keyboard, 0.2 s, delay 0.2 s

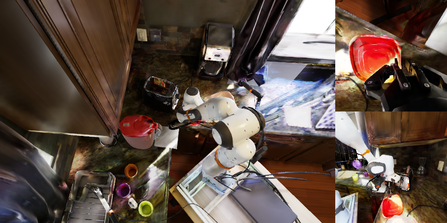R 136 1369 647, -1 100 -2, -95 -1 -33, 28. Camera 1392, 0 89 45, 100 0 0

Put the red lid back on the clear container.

-
